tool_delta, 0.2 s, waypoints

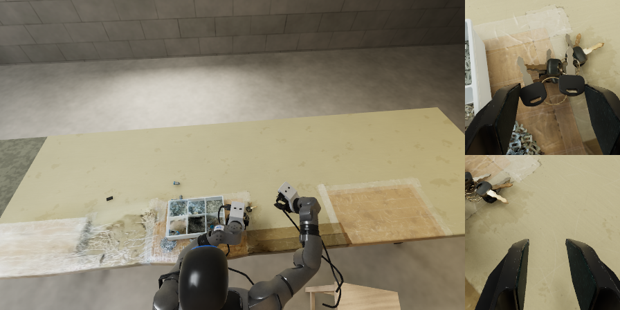R 165 892 501, -56 68 48, 66 1 75, 29. L 4 909 453, 14 64 75, 98 0 -19, 52. Camera 963, -2 76 65, 100 3 0

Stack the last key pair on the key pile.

R500500500500500500499 L497509503500501500459
